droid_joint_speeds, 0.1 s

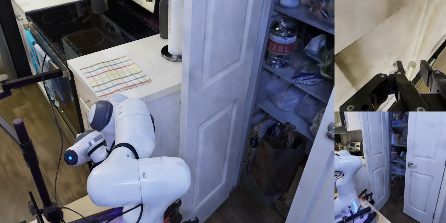R joints 65 87 26 -69 -136 133 80, 732 -150 -357, 57 -56 -61, 1 74 -67, 30. Camera -499 248 877, 65 -43 -63, -55 -83 0

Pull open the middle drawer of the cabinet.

[0.04, -0.01, -0.05, 0.02, 0.06, 0.03, 0.01, 1.00]
